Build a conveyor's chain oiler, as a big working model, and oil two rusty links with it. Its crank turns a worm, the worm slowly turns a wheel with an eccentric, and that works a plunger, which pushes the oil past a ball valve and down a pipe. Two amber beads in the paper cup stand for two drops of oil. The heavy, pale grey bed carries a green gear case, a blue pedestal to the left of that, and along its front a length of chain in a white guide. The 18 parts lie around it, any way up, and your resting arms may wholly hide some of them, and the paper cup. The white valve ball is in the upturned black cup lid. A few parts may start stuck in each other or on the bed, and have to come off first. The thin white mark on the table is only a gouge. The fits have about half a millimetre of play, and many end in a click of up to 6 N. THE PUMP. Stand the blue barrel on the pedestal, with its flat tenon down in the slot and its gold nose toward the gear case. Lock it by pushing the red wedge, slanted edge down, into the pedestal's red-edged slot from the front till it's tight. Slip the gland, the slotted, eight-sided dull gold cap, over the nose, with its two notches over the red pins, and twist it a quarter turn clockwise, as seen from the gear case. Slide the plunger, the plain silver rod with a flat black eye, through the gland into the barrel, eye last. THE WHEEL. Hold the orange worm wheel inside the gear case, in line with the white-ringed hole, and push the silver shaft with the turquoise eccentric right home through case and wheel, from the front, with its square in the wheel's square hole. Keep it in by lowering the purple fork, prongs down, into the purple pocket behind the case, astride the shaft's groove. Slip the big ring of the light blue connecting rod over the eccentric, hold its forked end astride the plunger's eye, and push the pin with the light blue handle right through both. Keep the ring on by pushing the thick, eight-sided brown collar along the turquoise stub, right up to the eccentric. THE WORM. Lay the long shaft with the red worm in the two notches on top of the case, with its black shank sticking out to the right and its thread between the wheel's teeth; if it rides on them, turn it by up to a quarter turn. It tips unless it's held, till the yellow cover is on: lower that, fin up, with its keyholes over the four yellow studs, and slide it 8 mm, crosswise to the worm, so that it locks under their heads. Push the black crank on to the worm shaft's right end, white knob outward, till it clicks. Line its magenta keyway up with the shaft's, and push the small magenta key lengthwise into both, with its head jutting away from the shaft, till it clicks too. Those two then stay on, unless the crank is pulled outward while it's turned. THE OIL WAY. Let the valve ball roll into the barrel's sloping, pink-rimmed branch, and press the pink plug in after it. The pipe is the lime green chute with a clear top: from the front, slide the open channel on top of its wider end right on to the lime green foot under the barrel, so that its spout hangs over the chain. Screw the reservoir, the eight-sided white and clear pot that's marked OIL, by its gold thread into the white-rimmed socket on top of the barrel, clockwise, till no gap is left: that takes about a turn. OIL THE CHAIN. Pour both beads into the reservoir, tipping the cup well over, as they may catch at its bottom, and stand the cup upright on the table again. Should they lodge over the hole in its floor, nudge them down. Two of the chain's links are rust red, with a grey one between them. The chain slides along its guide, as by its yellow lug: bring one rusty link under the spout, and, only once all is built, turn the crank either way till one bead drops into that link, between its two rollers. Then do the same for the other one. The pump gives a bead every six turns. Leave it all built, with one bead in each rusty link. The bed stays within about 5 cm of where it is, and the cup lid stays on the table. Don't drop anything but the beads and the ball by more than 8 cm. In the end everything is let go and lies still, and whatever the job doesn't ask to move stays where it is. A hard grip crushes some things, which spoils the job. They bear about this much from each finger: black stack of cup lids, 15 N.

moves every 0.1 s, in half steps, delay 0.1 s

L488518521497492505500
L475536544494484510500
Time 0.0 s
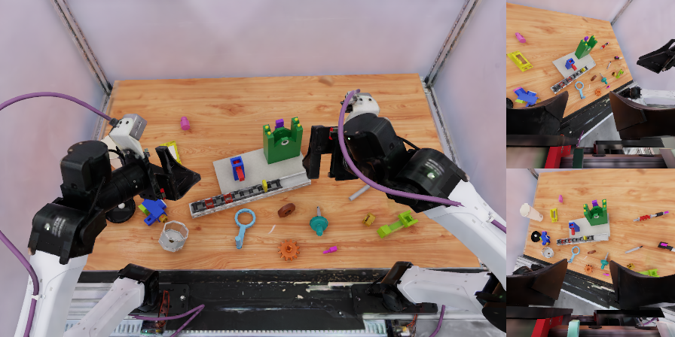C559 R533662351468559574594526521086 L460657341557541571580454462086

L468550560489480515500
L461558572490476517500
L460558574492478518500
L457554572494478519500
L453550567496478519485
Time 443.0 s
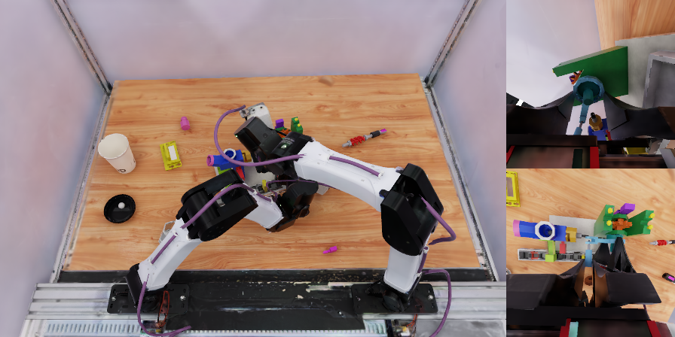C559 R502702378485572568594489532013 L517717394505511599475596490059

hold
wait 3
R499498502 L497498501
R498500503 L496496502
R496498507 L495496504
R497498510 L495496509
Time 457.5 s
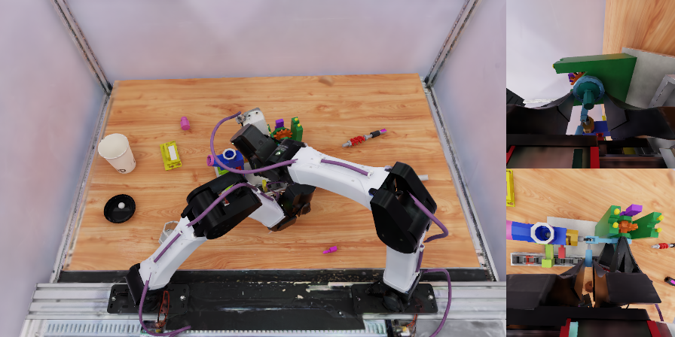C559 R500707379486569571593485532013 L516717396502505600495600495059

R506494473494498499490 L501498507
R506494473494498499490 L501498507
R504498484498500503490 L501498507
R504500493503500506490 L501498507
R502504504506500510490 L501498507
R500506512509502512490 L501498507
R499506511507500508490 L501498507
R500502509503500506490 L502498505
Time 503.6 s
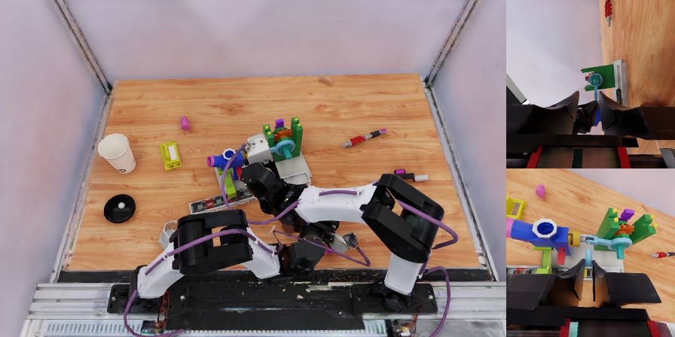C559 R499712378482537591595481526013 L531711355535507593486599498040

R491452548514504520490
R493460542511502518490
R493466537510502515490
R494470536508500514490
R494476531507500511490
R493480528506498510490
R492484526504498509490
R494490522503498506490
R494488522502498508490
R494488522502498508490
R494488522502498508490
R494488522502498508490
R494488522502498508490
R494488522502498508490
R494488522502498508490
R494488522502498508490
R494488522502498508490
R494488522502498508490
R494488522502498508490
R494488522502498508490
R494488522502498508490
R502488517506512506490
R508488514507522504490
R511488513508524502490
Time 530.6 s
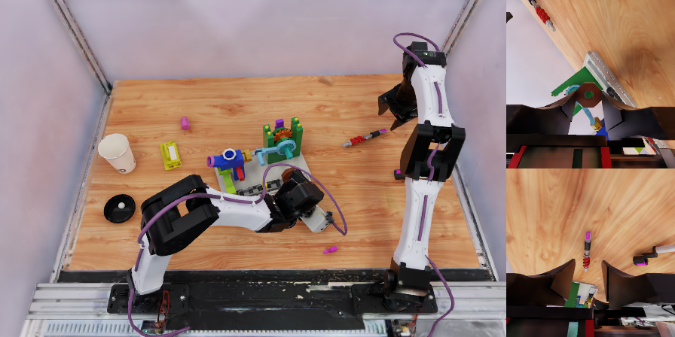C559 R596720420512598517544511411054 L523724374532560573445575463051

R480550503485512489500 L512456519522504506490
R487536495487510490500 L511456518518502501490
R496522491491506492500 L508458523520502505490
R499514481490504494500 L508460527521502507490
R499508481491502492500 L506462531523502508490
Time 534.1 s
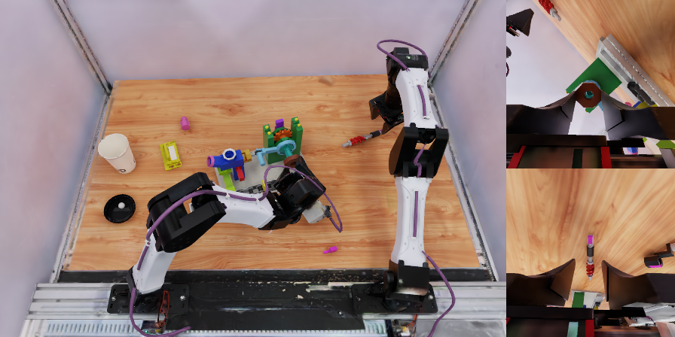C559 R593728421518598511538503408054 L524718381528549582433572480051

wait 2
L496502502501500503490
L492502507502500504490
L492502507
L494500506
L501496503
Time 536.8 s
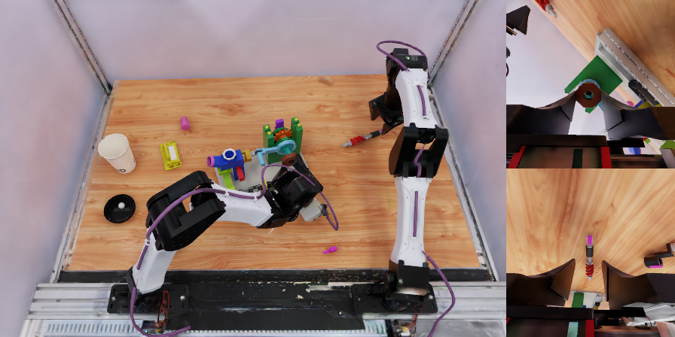C559 R593728421518598510538502408054 L523719383528549583431570482051

L494502522
L494502522
L494502522
L493500521
L497498514
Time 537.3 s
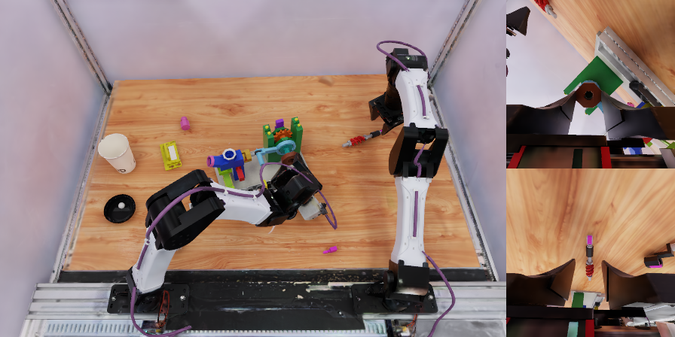C559 R593728421518598510538502408054 L522719384529549582431570482051

L499498506
L498498503
L498498503
L498498503
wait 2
L496498507
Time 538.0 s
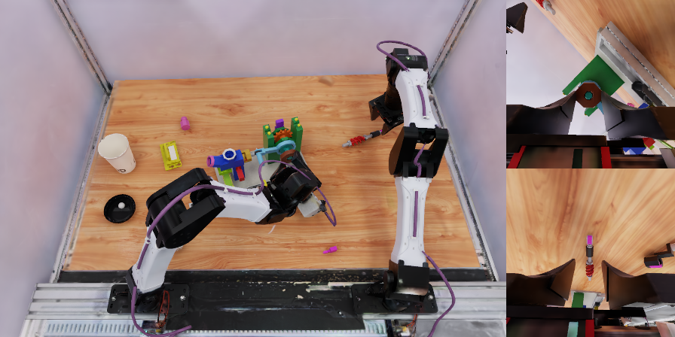C559 R593728421518598510538502408054 L522719386528549582432571481051

L494498515
L492498523503498499490
L489498528
L484496532503494499490
L480492532504494500490
L474490534504490500490
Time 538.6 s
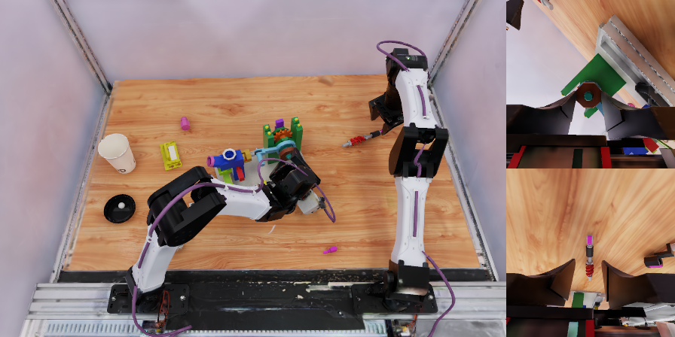C559 R593728421518598510538502408054 L521719389528548583432571481051

L471488532504490500490
L461482537507484499490
L448478544509478500490
L449478542509478500490
L450478540509480500490
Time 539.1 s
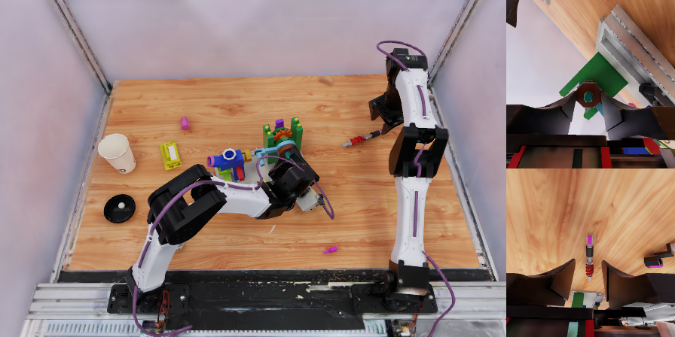C559 R593728421518598510538502408054 L521719390527548583432571481051

L451478541509480500490
L461482533509484500490
L469484526507488499490
L474486522504490500490
L479490518504492500490
L482492515503494499490
L487492511
L491494508503498499490
L495496504500500500490
L498498503
L498496503
L498496503
L498496503
L498496503
L498496503
L498496503
L498496503
L498498503
L498496503
L498498503
L498498503
L498498503
L498498503
L498498503500500500514
L498498503500500500513
L499498502500500500513
L509502489
L525510473497510501500
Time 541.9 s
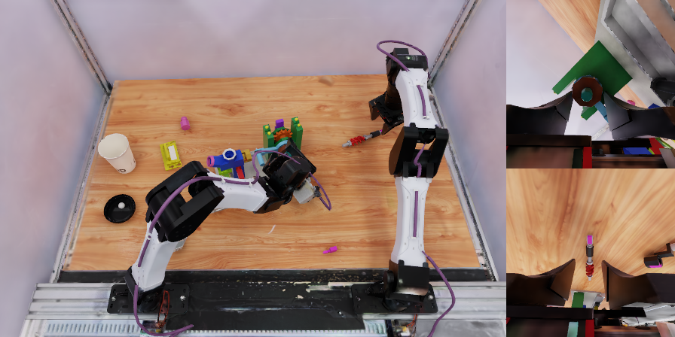C559 R593728421518598510538503408054 L517717395523547585433572479063

L522510473497510501500
L521510475497510501500
L511504467497506501500
L497500464
L488494461
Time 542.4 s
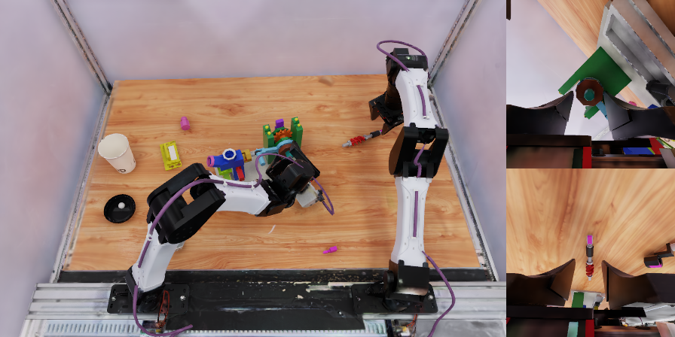C559 R593728421518598510538503408054 L520717392526547585432571481063

L481486460
L479476468
L476480473
L474490476
L474498476495494502500
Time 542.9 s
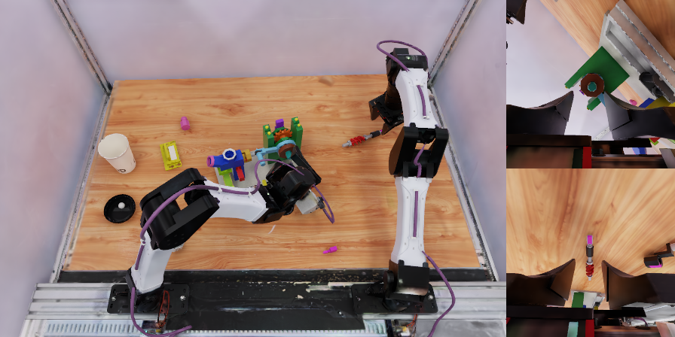C559 R593728421518598510538503408054 L520714386528546584432572483063

L474500476495496502500
L474498476495496502500
L477498480497496501500
L478500485497494501500
L480506491497494501500
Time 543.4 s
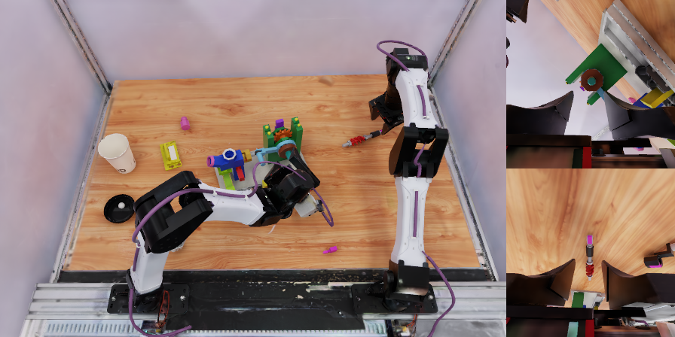C559 R593728421518598510538503408054 L519713383528546584432572483063

L482508492495496502500
L481508494495496502500
L481508494495496502500
L482506495
L489502496
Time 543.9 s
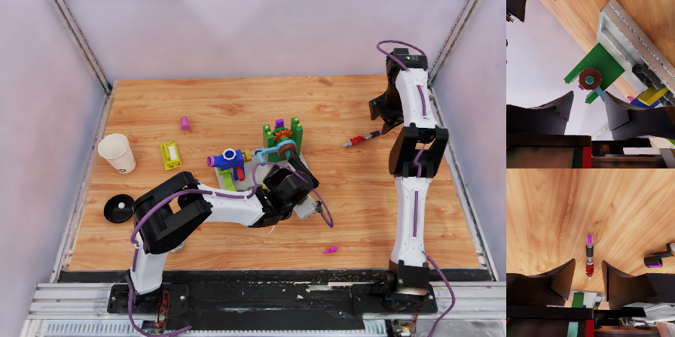C559 R593728421518598510538503408054 L518713382527547584432571482063

L494502499
hold
hold
hold
R502514501499500497482
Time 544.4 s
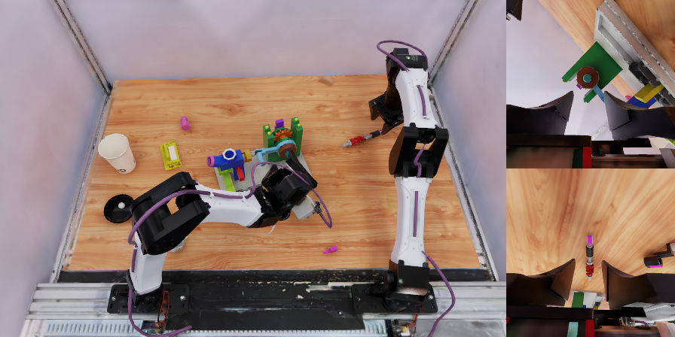C559 R593728421518598510538503408054 L516713382526548584432571480063

R503526502498498495482
R505534503497498494487
R507530511501498494500
R509522517504498493500
R508528514502500492500
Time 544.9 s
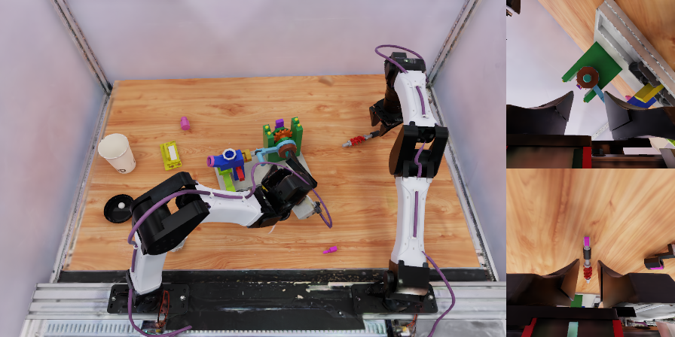C559 R593732420518598508539500408036 L516713382526548584432571480063

R510528510502500492500
R509532508501500494500
R509532508501500494500
R511516513504498493500
R509504517507498492500
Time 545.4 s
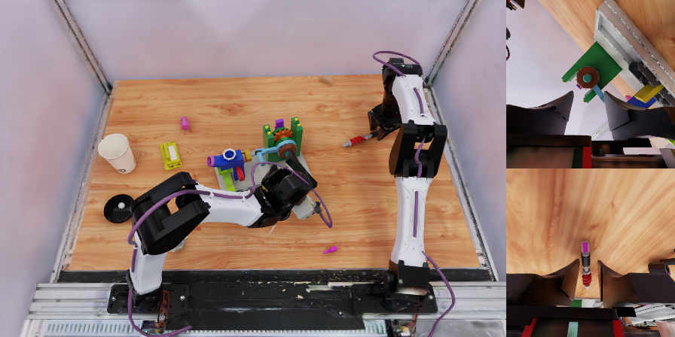C559 R593737419518598506539499408036 L516713382526548584432571480063

R509502512506498494500
R510502510504500493500
R509500508504500493500
R508496509504498493500
R508496509503498495500
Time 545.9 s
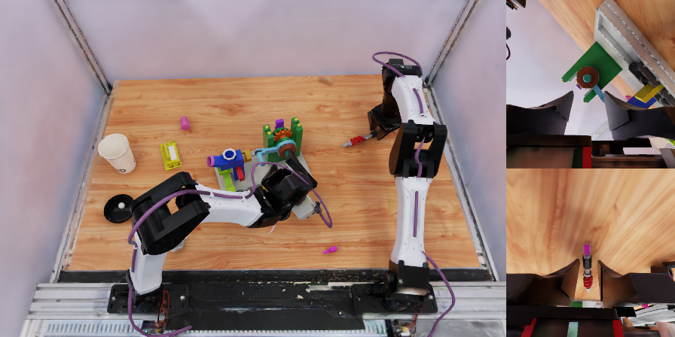C559 R594737420519598507538499408036 L516713382526548584432571480063

R506496506
R504498505
R502498504
R500496504
R500498504
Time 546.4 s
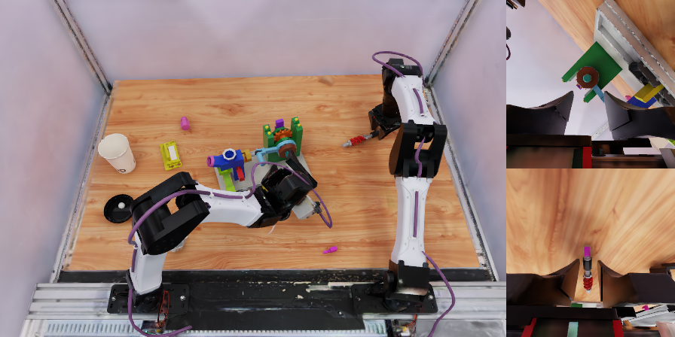C559 R595737421521597508539499408036 L516713382526548584432571480063

R500498504
hold
R499506497
R498508495
R497512494
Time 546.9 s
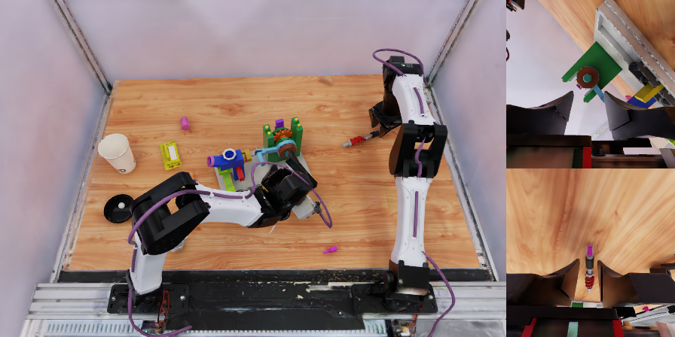C559 R595736422521597510539501408036 L516713382526548584432571480063

R496516491
R496520491
R494522490
R495514493
R498506496
R497500498502502501464
R498500496502502501464
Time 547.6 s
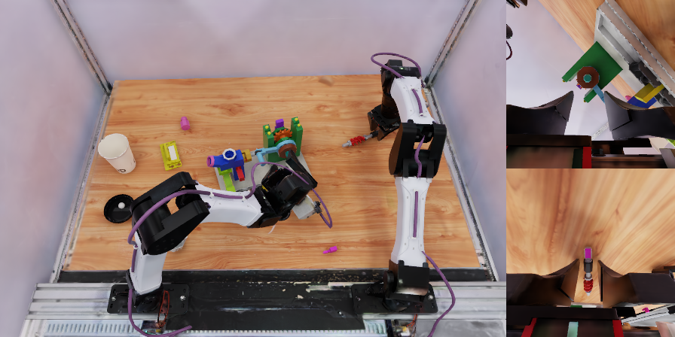C559 R594739421521597508539499408030 L516713382526548584433571480063

R498498496500502500477
R498498496500502500484
R499498497500502500484
R499498497500502500484
hold
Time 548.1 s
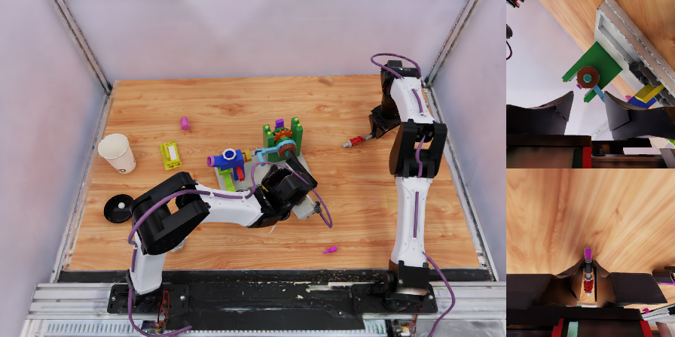C559 R594739421521597509539500408018 L516713382526548584433571480063

hold
hold
hold
R500472500
R500448500
R466416511513508505490
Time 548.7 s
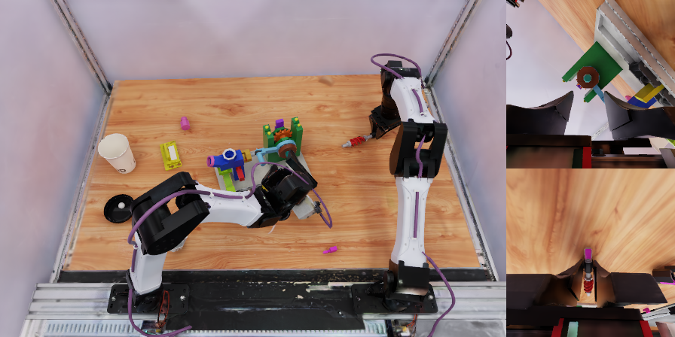C559 R594738420521597508539500408018 L516713382526548584433571480063

R436396524526516508490
R407398519531522515490
R391388519538526519490
R389384518540528523490
R393386522544530527490
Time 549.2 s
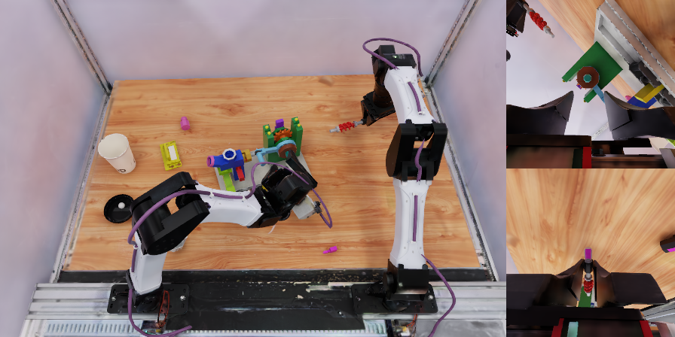C559 R581720422519596520531513406018 L516713382526548584433571480063

R397390520544530532490
R395398514541528533490
R395398507542526535490
R392394504543522538490
R391396494543520538490
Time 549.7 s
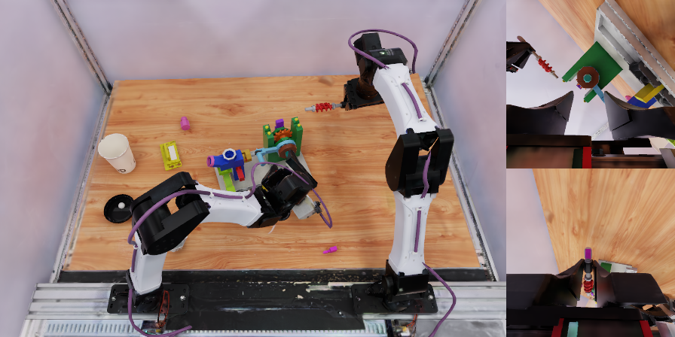C559 R562700420512591539513537408018 L516713382526548584433571480063

R390392491545518539490
R396412489542510531490
R403432489541502521490
R423454498536500513490
R441490510533494494490
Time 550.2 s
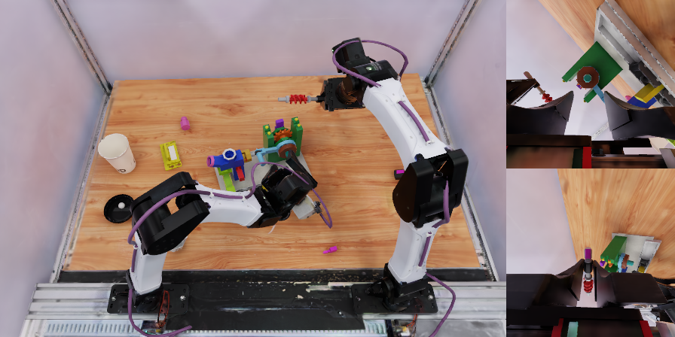C559 R542685411500583556502556417018 L516713382526548584433571480063

R452514519534488480490
R467536522530488476490
R475538525526488478490
R485524531525492484490
R490510534526494487490
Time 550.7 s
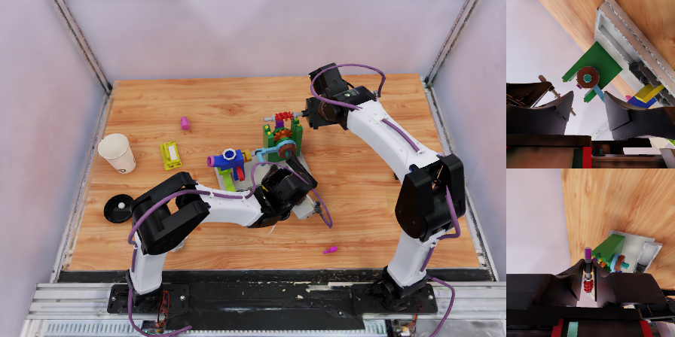C559 R534693407504578563514562423018 L516713382526548584433571480063

R489500531524494490490
R487496527523494492490
R490494526519494495490
R492494526515496497490
R494496527514496499490
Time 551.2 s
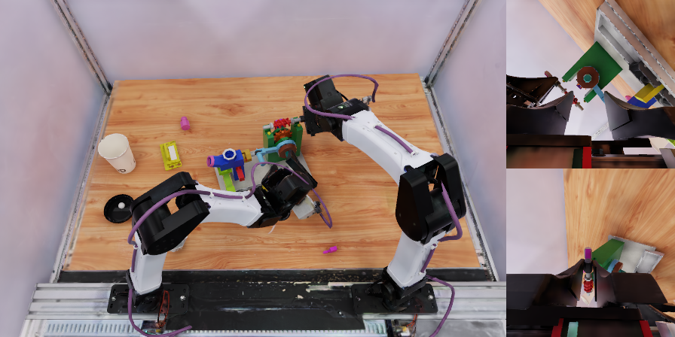C559 R534698407507574567519565427018 L516713382526548584433571480063

R492498526513498498490
R493504524513498498490
R493500524512498500490
R493496524510496499490
R494492522510496499490
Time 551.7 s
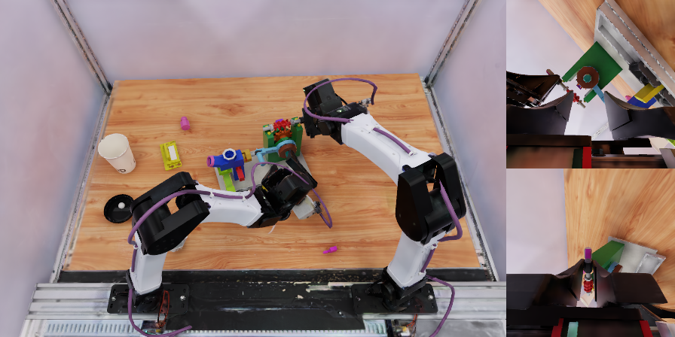C559 R534700408507572569519567428018 L516713382526548584432571480063

R493490524510496499490
R494490522510496499490
R494490522509498500490
R495492520507498499490
R497496514
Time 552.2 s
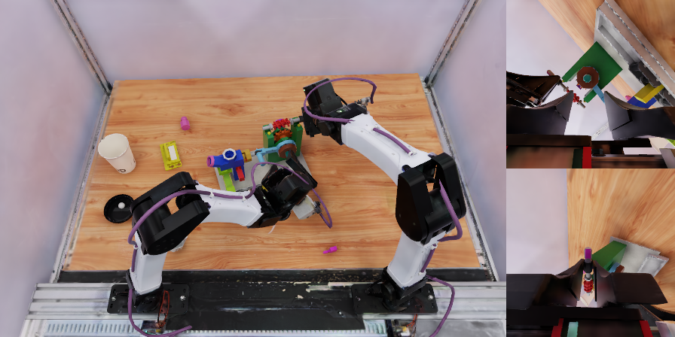C559 R533699409506571570520568430018 L516713382526548584432571480063

R499500511
R500502509
R501504507
R500506504
R500502504
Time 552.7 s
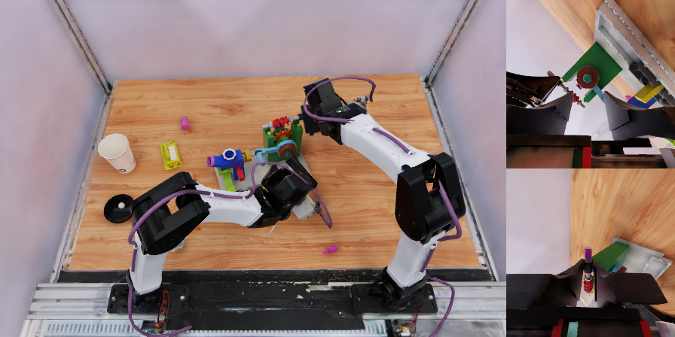C559 R533699410506569572521569431018 L516713382526548584432571480063

R500496504
R501492503
R501492503
R502496501
hold
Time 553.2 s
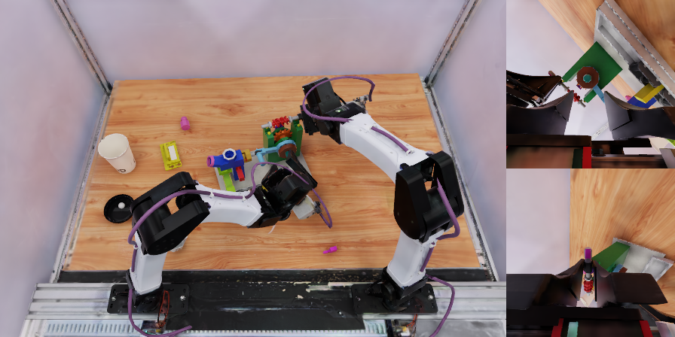C559 R532699410506569572521569431018 L516713382526548584432571480063

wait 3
R505506498
R512508500501502498490
R512510500
R513512498
R517516498503502499490
R515516497
R514518496
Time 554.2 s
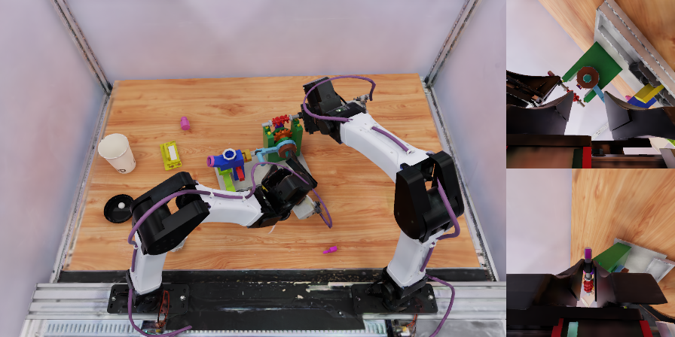C559 R533699411506569573520570432018 L516713382526548584432571480063

R510514494
R508510493
R509512492
R509514492
R509510492
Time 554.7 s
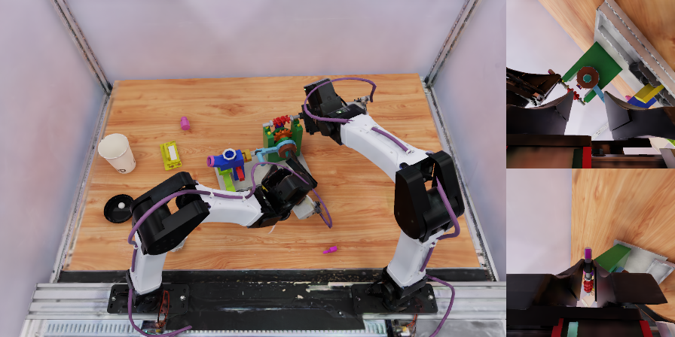C559 R534700411507568573520570432018 L516713382526548584432571480063

R505498496
R504494498
R501494498
R501492498
R500492500
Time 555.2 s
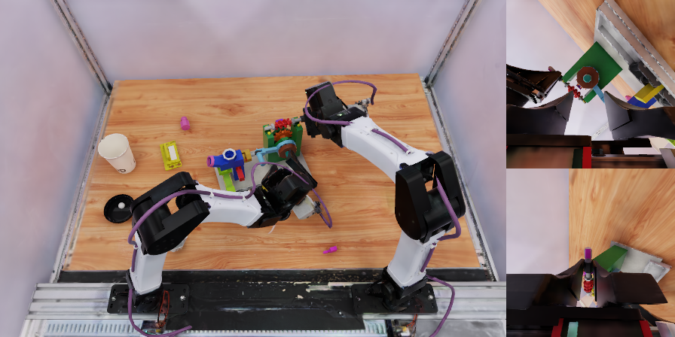C559 R534701411507569572520570432018 L516713382526548584432571480063

R500496500
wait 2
R497504498
R495504497
R495504497
R495502497
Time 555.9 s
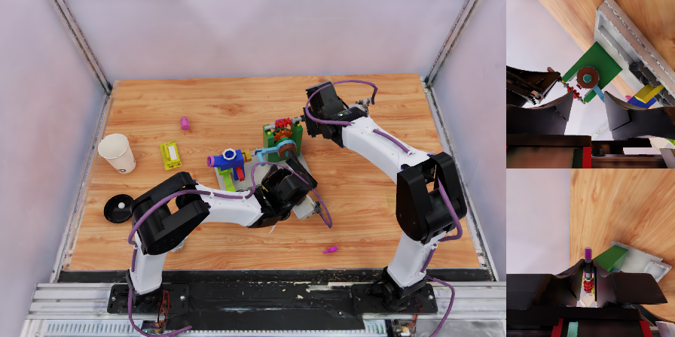C559 R535701410507568573520570432018 L516713382526548584432571480063

R497502498
R497502498
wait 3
R498502499
R497502498
R497504498
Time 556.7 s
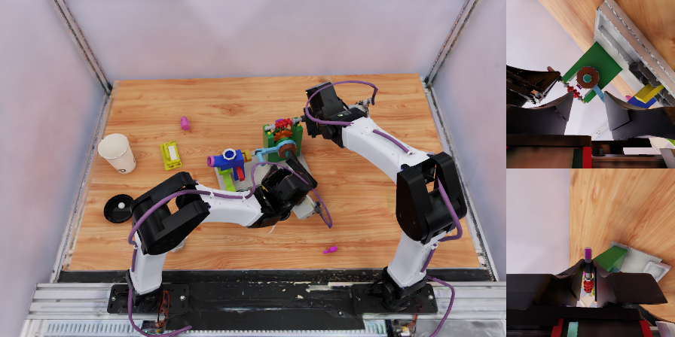C559 R535701410508568573520570432018 L516713382526548584432571480063

R497504498
R497506498
R497508498
R497508498
R496506500
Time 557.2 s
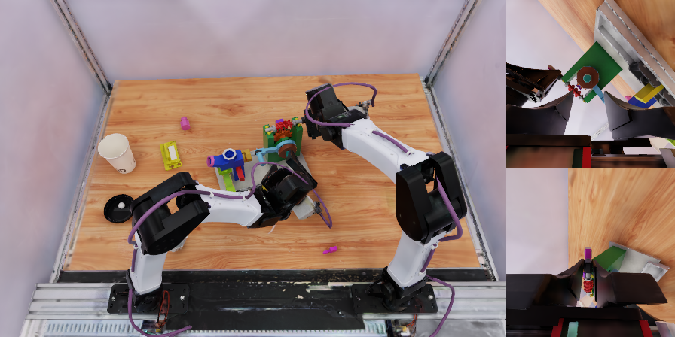C559 R535703410508568572521570432018 L516713382526548584432571480063

R496508500
R496508500
R496508500
R496508500
R496508500
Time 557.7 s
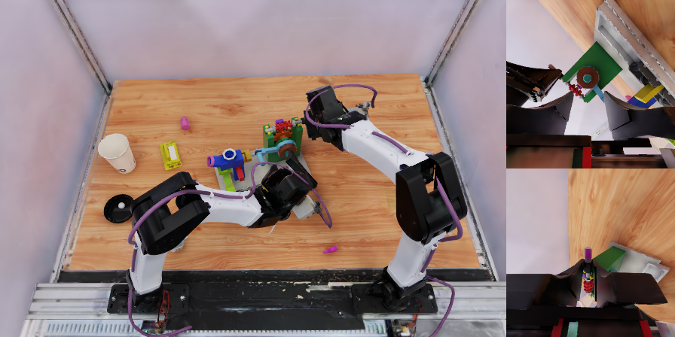C559 R535703410508568573520571432018 L516713382526548584432571480063

R496508500
R496506500
R496508500
R497506501
R497506501
R497506501
R498506499
R498506499
R498506499
R498506499
R497506498
R497508498
R495508497
R497508498
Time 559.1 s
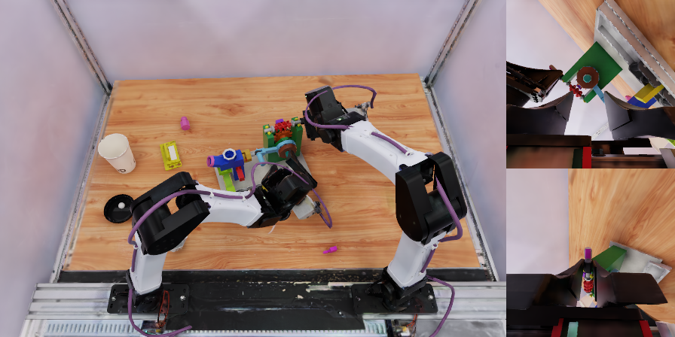C559 R534703410507568573520571432018 L516713382526548584432571480063

R498508499
R498508499
R498510499
R498514499
R498512499
R498512499
R498512499
R498512499
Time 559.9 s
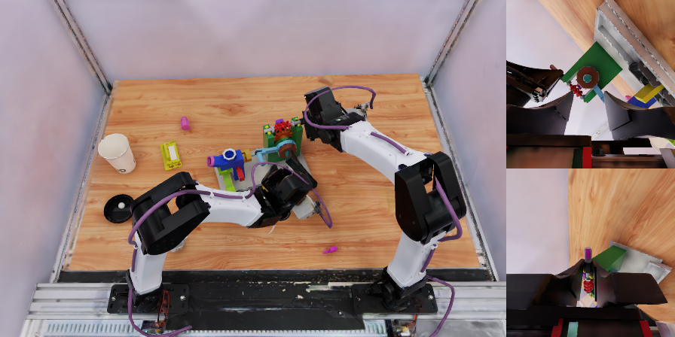C559 R534704410507568573520571432018 L516713382526548584432571480063

R498512499
R498512499
R497510498
R498510496
R498508496
R498508496
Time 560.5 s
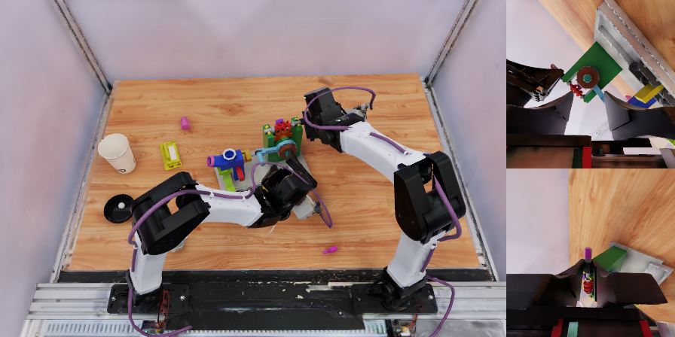C559 R534704410508567574519571433018 L516713382526548584432571480063

R498506496
R498506496
R498506496
R498506496
R498506496
R498506496
R498506496
R498506496
R498506496
R498506496
R500508496
R503510495
R503512495
R503514495499498497490
R502518497
R504520498498498495490
R504522498498498495490
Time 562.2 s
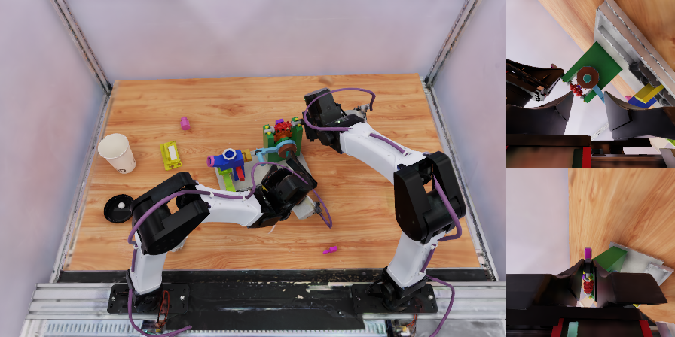C559 R534704410508567574519572433018 L516713382526548584432571480063

R504526498498498492490
R504526498497498494490
R504526498497498494490
R504526498497498494490
R504526498497496494490
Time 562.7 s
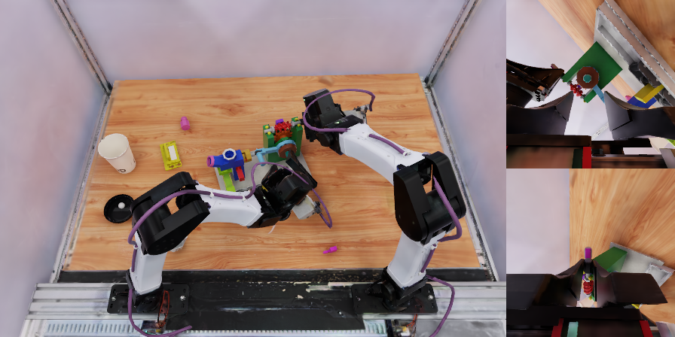C559 R534704410509566575519572434018 L516713382526548584432571480063

R504526498496496495490
R504526498496496495490
R504526498496496495490
R504524498496496495490
R504526498496496495490
R504526498496496495490
R504526498496496495490
R504526498494496494490
R504526498494496494490
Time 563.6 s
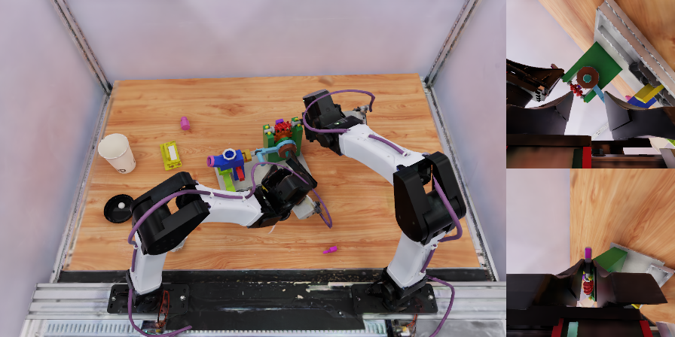C559 R534704410509565575519573434018 L516713382526548584432571480063

R506522497494496494490
R509518496494496494490
R510514494494496494490
R513510493494496494490
R513512493494496494490
R513514493494496494490
R511518493494496494490
R510520494494496494490
R510522494494496494490
R507526495494496494490
R507526495494496494490
R507526495496496495490
R507526495494496494490
R507526495494496494490
R507526495494496494490
R507526495494496494490
R507526495494496494490
R507526495494496494490
R507526495494496494490
R507526495494496494490
R507526495494496494490
R507526495494496494490
R507526495494496494490
R509524489490500490490
R511524485486502485490
R511526485485502487490
R511528485485502487490
